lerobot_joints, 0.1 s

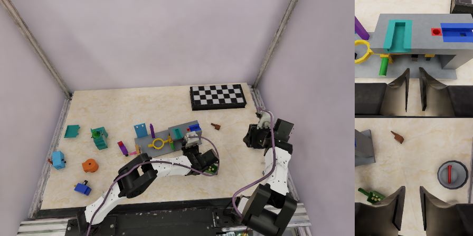R joints -32 68 49 -30 -32 -19, 295 -390 161, 74 17 -65, 8 -98 -17, 30. L joints -67 142 104 -23 -74 -60, 341 -111 52, 93 24 -26, 25 -97 1, 20. Camera -131 -43 983, 56 -3 -83, -6 -100 0
{"right_j1.pos": -31.6, "right_j2.pos": 68.0, "right_j3.pos": 49.0, "right_j4.pos": -30.2, "right_j5.pos": -32.3, "right_j6.pos": -19.4, "right_grip.pos": 33, "left_j1.pos": -67.1, "left_j2.pos": 141.6, "left_j3.pos": 103.8, "left_j4.pos": -23.2, "left_j5.pos": -73.8, "left_j6.pos": -60.4, "left_grip.pos": 23}

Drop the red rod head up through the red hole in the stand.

{"right_j1.pos": -35.3, "right_j2.pos": 78.3, "right_j3.pos": 58.2, "right_j4.pos": -38.0, "right_j5.pos": -31.1, "right_j6.pos": -31.4, "right_grip.pos": 33, "left_j1.pos": -67.1, "left_j2.pos": 141.6, "left_j3.pos": 103.8, "left_j4.pos": -23.2, "left_j5.pos": -73.8, "left_j6.pos": -60.4, "left_grip.pos": 21}
